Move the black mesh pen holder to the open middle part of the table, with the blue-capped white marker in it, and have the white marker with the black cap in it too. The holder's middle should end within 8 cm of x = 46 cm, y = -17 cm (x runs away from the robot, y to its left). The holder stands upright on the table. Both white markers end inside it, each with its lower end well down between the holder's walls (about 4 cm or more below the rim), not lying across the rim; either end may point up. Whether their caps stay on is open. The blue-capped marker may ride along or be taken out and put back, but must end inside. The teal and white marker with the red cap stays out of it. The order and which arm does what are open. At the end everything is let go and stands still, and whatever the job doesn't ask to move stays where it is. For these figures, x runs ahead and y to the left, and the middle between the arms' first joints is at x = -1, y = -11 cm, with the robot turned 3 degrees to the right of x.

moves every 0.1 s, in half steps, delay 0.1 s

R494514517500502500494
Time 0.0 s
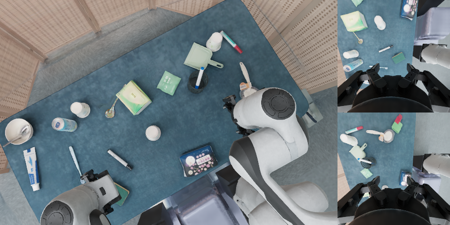C583 R555706270498600500544501410085e609622164 L445708211501600499548499412085e499622107

R484528533499504499494
R477546554499508499485
R470560568497510497489
R469566575497512497493
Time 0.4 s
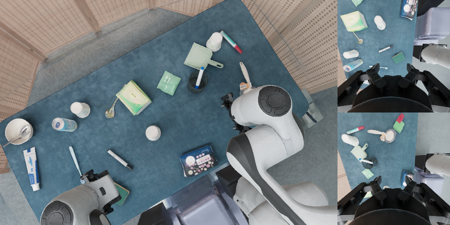C583 R553710274498600501543502410068e607619170 L445708211501600499548499412085e499622107

R467568579497512497489
R467568582497512497489
R467568582497512497490
R465568584497514497489
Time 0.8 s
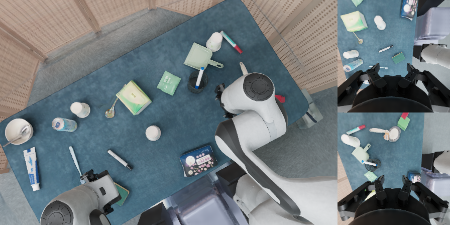C583 R548719285498600501539501408057e599615183 L445708211501600499548499412085e499622107

R465568584497514497489
R464568582497514497489
R464574579497512497486
R467574574499512499491
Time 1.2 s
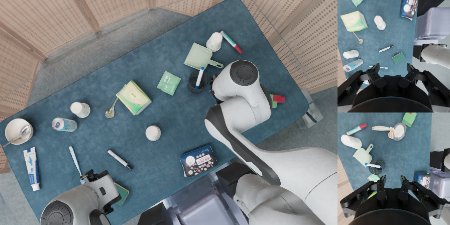C583 R544728295499600500534501406043e592614198 L445708211501600499548499412085e499622107

R472570564499512499494
R477562554499510499500
R483554540500508497500
R486546529500508497500
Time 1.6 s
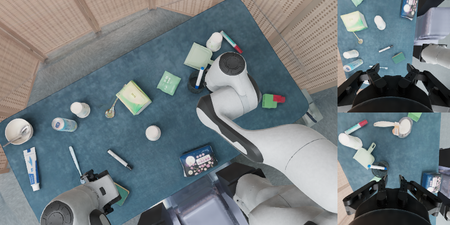C583 R540737303499600500530500405037e586616209 L445708211501600499548499412085e499622107

R491538522500506497500
R494532517
R495528515
R497526514501504499500
